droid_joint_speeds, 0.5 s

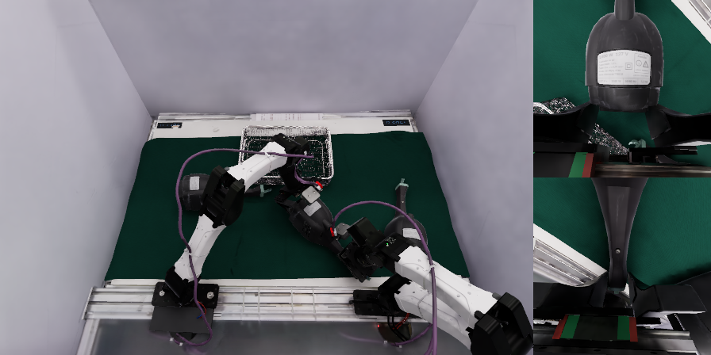R joints 38 49 23 -50 -3 -7, 94 -229 19, 16 19 -97, 72 -70 -2, 40. L joints -39 138 123 -81 40 98, 297 -46 63, -47 -44 -77, -69 72 1, 86. Camera -172 13 964, 54 6 -84, 5 -100 -4

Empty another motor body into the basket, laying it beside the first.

[0.00, 0.01, 0.00, -0.01, -0.01, -0.01, 1.00, 0.00, 0.00, -0.01, 0.01, 0.00, 0.00, 0.00]
